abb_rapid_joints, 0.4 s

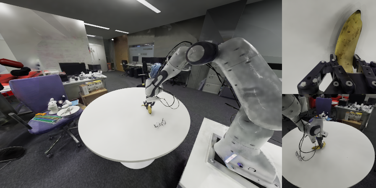R joints -7 41 1 -106 -2 148 28, 633 -62 24, 0 -1 -100, 54 84 0, 38. Camera 168 542 571, 63 -64 -44, -72 -70 0
MoveAbsJ [-6.6,40.9,1.1,-105.9,-2.3,148.0,28.0], vmax, fine, tool0;
g_MoveTo 37.7;

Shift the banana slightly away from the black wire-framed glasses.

MoveAbsJ [-6.6,38.5,1.3,-106.7,-2.2,145.9,27.9], vmax, fine, tool0;
g_MoveTo 37.5;
